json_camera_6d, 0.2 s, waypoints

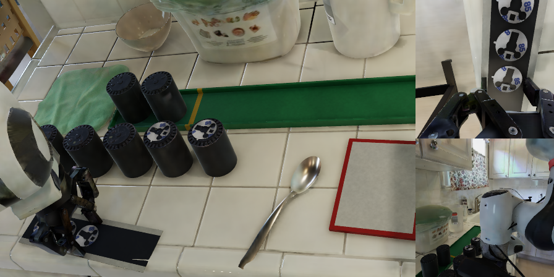R -197 157 937, 31 65 70, 35 -76 55, 56. Camera 708, -31 -65 -70
{"arm": {"position": [-0.197, 0.157, 0.937], "rotation": [-0.885, -0.072, 0.459, 0.348, -0.757, 0.553], "gripper": 0.056}}

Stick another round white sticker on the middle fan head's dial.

{"arm": {"position": [-0.201, 0.154, 0.941], "rotation": [-0.881, -0.086, 0.465, 0.360, -0.760, 0.542], "gripper": 0.055}}
